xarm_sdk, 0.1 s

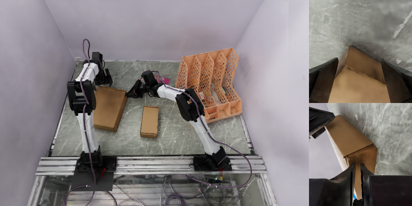R 424 169 47, 23 83 -51, -14 -49 -86, 11. L 481 339 48, 30 14 -95, 38 -93 -1, 84. Camera -186 43 943, 52 -4 -85, -1 -100 4
right.set_servo_cartesian([423.6, 169.4, 46.8, -120.6, 0.1, -15.8])
right.set_gripper_position(100)
left.set_servo_cartesian([480.6, 338.6, 47.7, -179.1, -19.0, 21.8])
left.set_gripper_position(783)

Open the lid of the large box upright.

right.set_servo_cartesian([424.6, 171.7, 47.0, -121.3, 0.7, -15.8])
right.set_gripper_position(93)
left.set_servo_cartesian([481.0, 327.7, 49.3, -179.4, -20.8, 21.9])
left.set_gripper_position(778)
